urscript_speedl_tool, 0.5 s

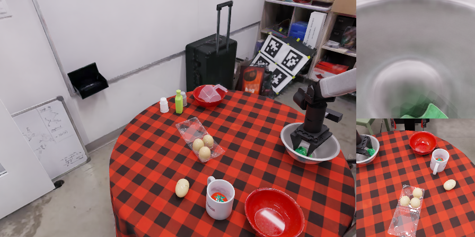R 423 661 596, 13 99 -4, 56 -11 -82, 44. Camera 699, -3 63 78, 100 5 0

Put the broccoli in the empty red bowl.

speedl(in_tool([-0.001, 0.001, 0.001, 0.00, 0.00, 0.00]), a=5)
rq_move(124)
